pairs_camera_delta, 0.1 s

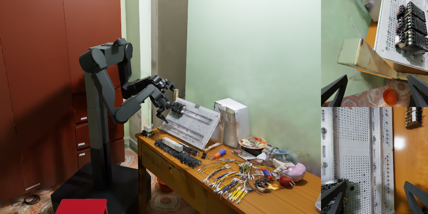R 73 64 1962, 60 77 22, -70 63 -33, 93. L 86 -72 2150, 73 68 -6, -61 61 -51, 99. Camera 874, 0 -94 -34

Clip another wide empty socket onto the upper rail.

R: position x=-10 y=+21 z=-20 rotation rx=-5.0 ry=-1.1 rz=+4.4 grip=-6
